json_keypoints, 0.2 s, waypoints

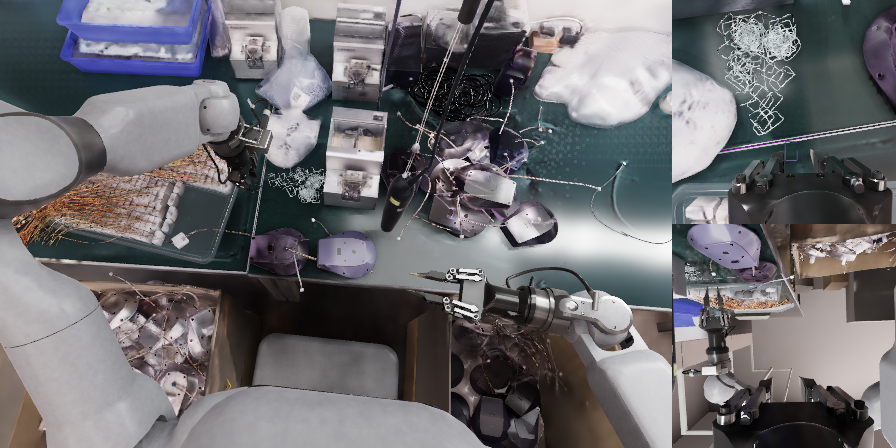R 282 -153 210, 12 99 -5, -99 12 3, 29. L 523 213 30, 0 -5 -100, -99 11 -1, 29. Camera 131 -29 890, 34 3 -94, 10 -99 0
{"right": {"points": [267.3, -271.6, 216.1, 305.9, -155.6, 209.1, 257.8, -149.6, 210.4]}, "left": {"points": [523.1, 219.4, 149.5, 498.9, 216.0, 29.6, 547.2, 210.4, 29.8]}}

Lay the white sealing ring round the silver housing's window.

{"right": {"points": [267.3, -271.5, 216.1, 306.6, -155.7, 209.0, 257.1, -149.5, 210.3]}, "left": {"points": [528.2, 221.4, 146.5, 504.0, 218.3, 26.5, 551.9, 212.6, 26.7]}}
